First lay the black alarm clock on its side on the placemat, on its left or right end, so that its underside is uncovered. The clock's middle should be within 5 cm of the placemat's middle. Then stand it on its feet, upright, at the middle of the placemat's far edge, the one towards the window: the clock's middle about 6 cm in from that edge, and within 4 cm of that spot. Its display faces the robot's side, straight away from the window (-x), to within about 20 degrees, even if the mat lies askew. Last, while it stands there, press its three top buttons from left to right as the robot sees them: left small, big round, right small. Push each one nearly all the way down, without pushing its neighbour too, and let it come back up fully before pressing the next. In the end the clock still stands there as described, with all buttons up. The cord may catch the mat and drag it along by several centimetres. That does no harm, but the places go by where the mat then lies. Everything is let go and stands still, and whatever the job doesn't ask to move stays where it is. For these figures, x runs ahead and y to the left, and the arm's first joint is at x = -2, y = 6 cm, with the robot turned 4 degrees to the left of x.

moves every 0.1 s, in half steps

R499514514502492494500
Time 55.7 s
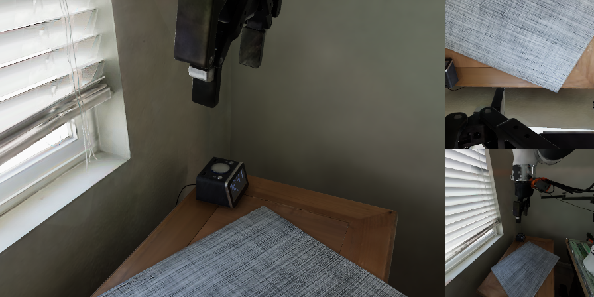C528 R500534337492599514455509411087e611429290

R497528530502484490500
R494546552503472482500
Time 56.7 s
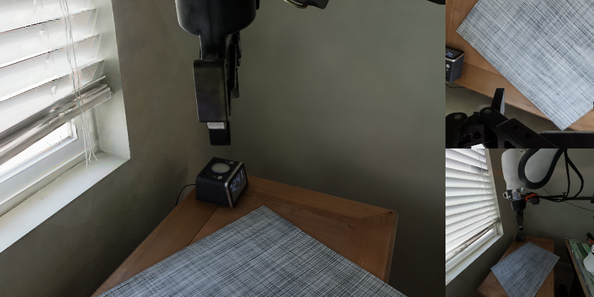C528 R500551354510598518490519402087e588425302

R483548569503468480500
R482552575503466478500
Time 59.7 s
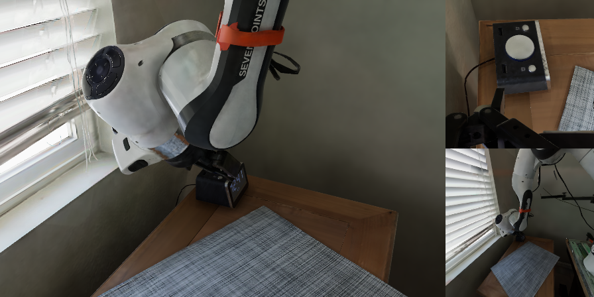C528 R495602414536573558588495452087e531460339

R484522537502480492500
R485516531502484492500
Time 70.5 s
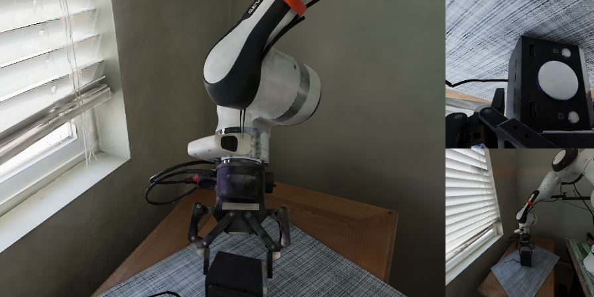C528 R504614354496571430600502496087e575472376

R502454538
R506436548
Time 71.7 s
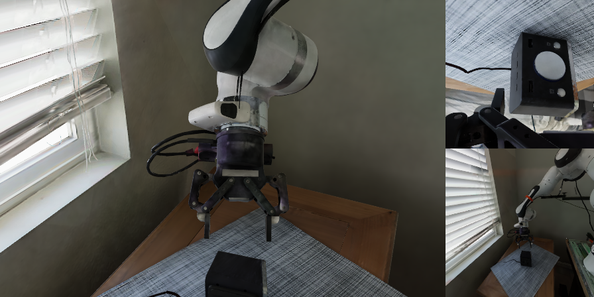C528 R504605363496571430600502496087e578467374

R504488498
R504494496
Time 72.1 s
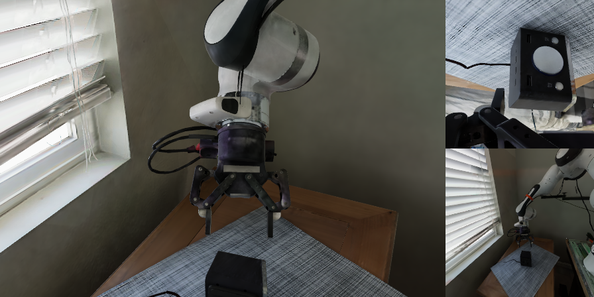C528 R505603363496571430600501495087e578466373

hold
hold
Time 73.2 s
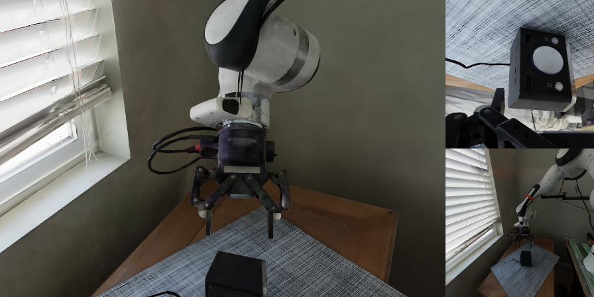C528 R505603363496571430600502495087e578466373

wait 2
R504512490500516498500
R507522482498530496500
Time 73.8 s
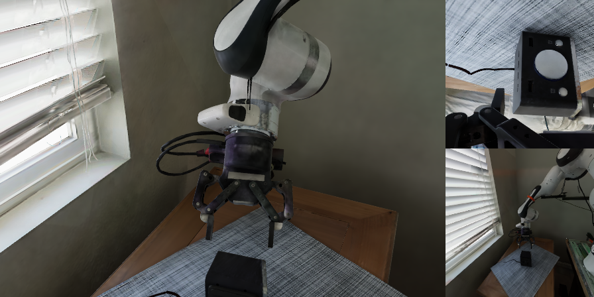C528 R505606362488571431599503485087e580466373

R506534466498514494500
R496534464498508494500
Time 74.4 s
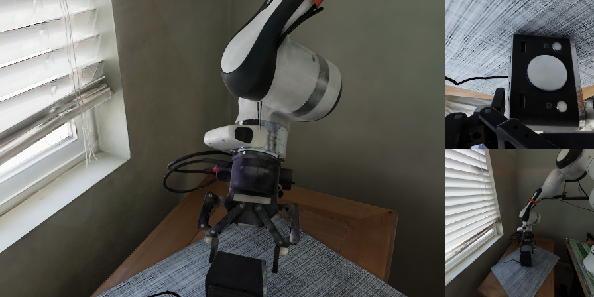C528 R506611355485571431598502481087e580468375

R491530476498502494500
R491526480498502494500
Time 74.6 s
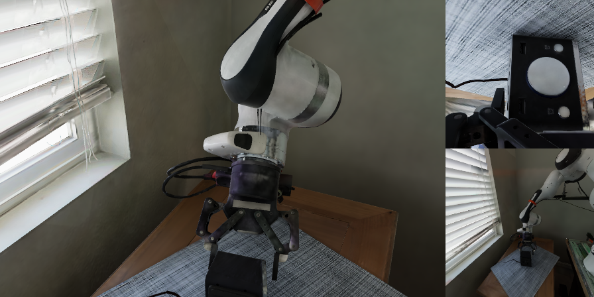C528 R505613354485571431598502481087e580470375

R493520486500502494460
R494516490500502494460
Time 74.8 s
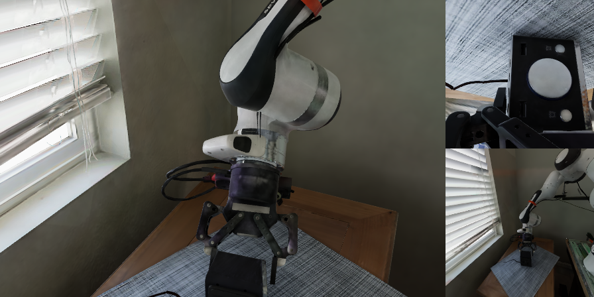C528 R505613353485571431598502481080e579470375

R496514492500502494460
R496512492500502494460
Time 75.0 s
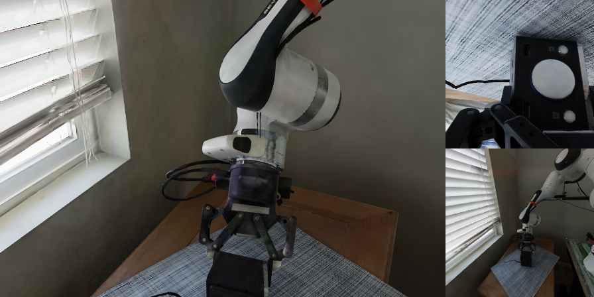C528 R505614353485571431598502481074e579470375

R496512492498502494460
R496512492498502494460
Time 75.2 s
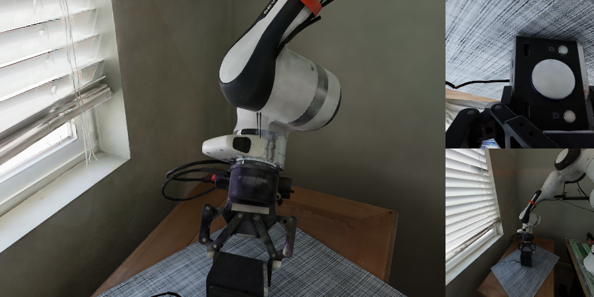C528 R505614353485571431598502481074e579470375

R496512492500502496460
R496512494
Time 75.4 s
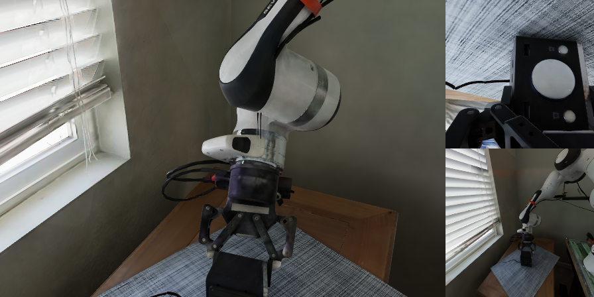C528 R505614353485571431598502480074e579470375

R496512494
R498512494
R498512494
R496484494502500496490
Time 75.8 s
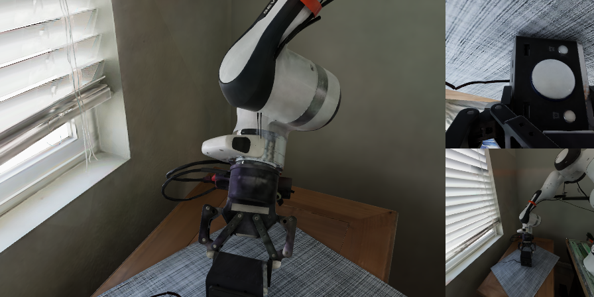C528 R505614353485571431598501480074e579470375

R496458496504500496490
R490448502518500489490
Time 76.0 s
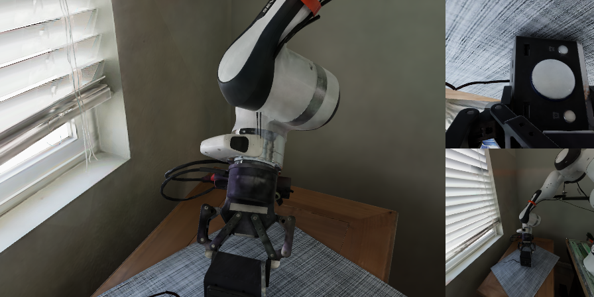C528 R504613353485571431598501480074e579470375

R487440513533502484490
R489440519545500480490
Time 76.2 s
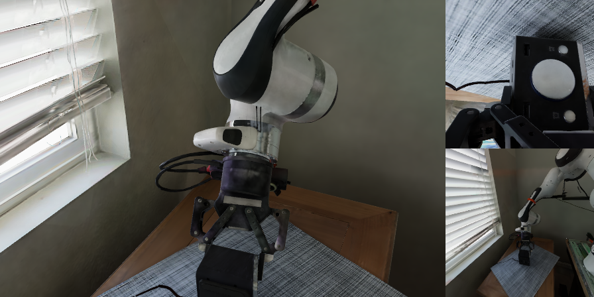C528 R502611354485574434598500478074e578467373

R493444518551498478490
R495450518555498475490
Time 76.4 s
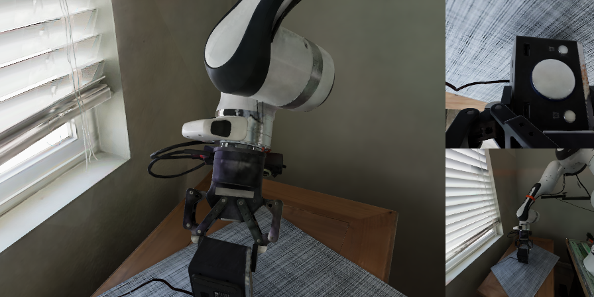C528 R499607355489583446597498477074e573459367

R497456520555498475490
R501464526557500475490
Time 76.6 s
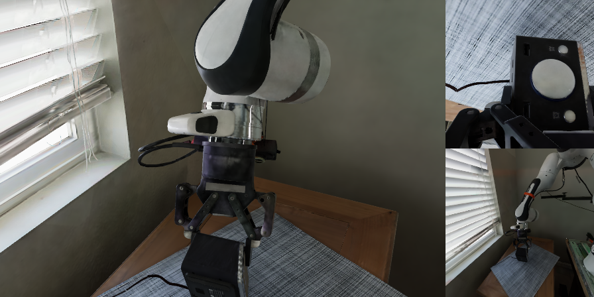C528 R498605356493590457597496477074e568453361

R499468530557500475490
R497470530555502477490
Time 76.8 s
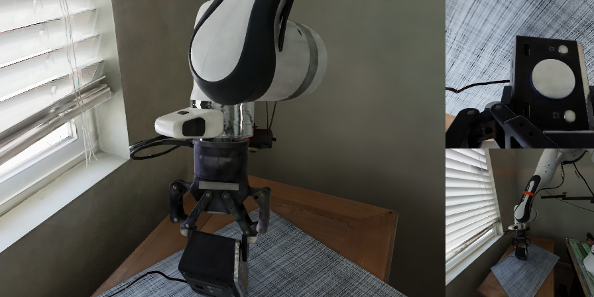C528 R497604358499595469597493476074e562448354

R493472530555502479490
R489476529555504479490
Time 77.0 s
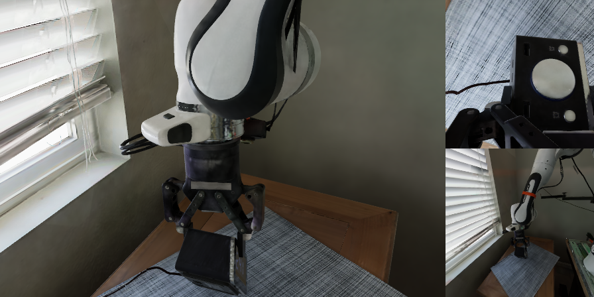C528 R496604360504598482596491475074e556446347

R487478529555504481490
R485482527553504481490
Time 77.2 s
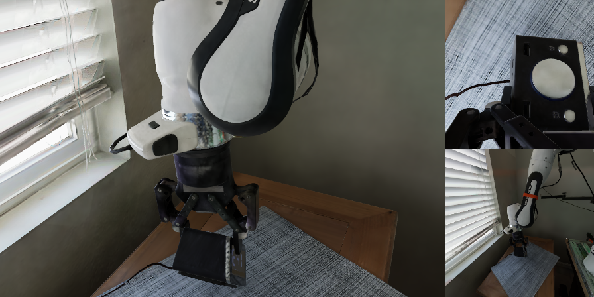C528 R495603361510599496596490474074e551444341

R481486529553504483490
R478492533553504483490
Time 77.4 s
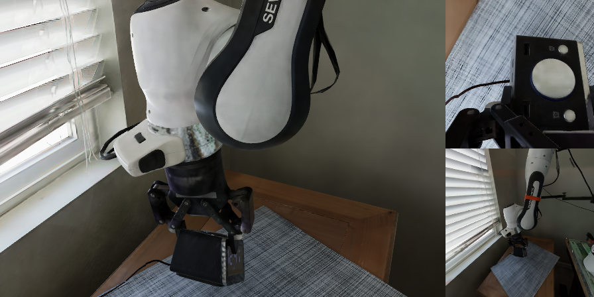C528 R494603362513599508595489472074e546444335

R478498537553506481490
R478504539553506479490
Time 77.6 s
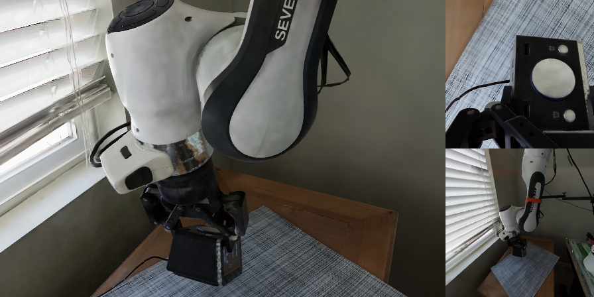C528 R493603363518596521595489470074e542444330

R474512541553506479490
R472522541553504479490
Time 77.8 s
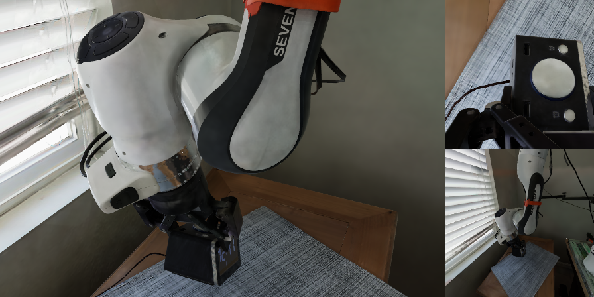C528 R492603364521593529594489468074e539445327

R474528543551504482490
R478526539541504486490
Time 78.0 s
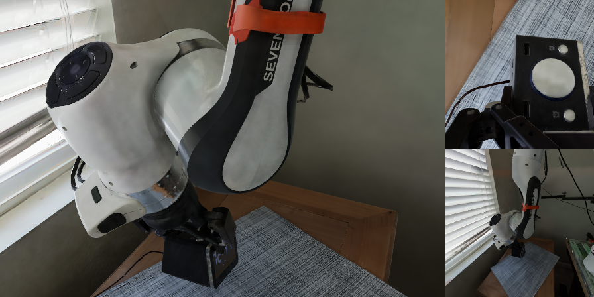C528 R490605365526587542593488466074e533449322

R480524539535502488490
R482518539532502490490
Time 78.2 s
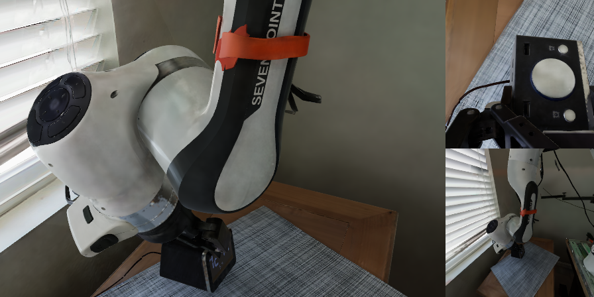C528 R489606366528584546593488465074e530451321

R484514539532502490490
R484512535528502491490
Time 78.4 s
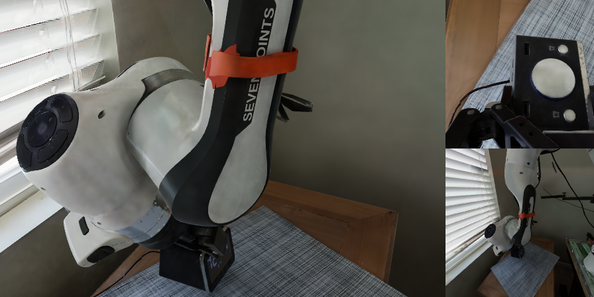C528 R488608368531580552592488463074e527455319

R483512531528502491490
R483512531528502491490
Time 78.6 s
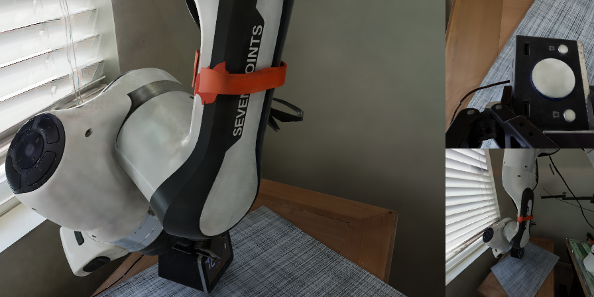C528 R488609368533577555592488462074e525457318

R485508529526500493490
R489506525520500495490
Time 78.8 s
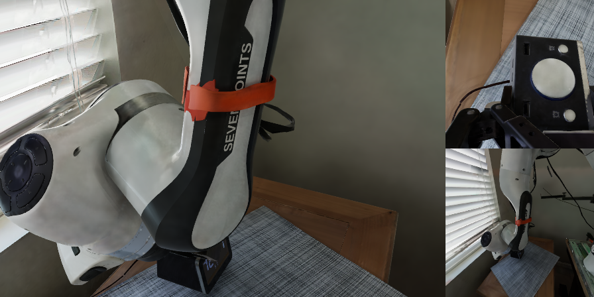C528 R487610369534574558592488461074e523459317

R491502522514500497490
R495496522512500497490
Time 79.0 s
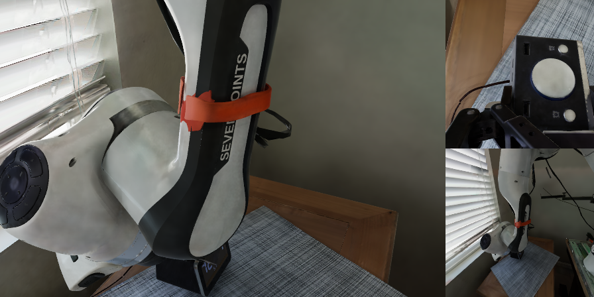C528 R487611369534573559592488461074e522460316

R495494522510500498490
R497492522510500498490
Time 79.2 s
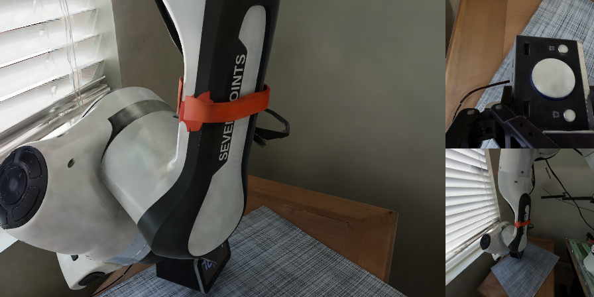C528 R487610370534572560591489461074e522460316

R497496516508500498490
R498500508
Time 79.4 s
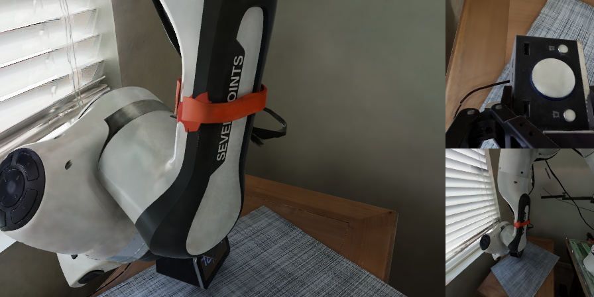C528 R486609371535571562591489461074e522461316

hold
hold
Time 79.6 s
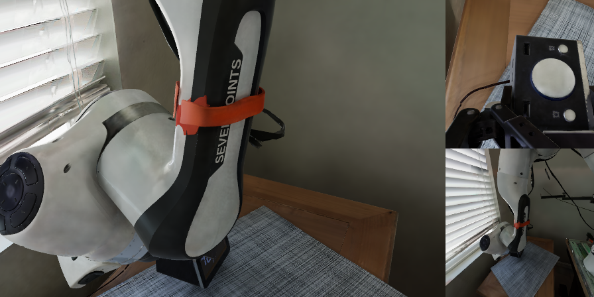C528 R486610372535570562591489461074e521461316

hold
hold
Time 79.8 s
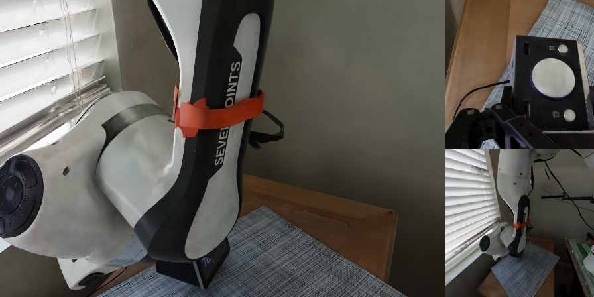C528 R486610372535570562591489461074e521461316

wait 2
R498506500500498500490
R496514502498496500490
R494524502498494500490
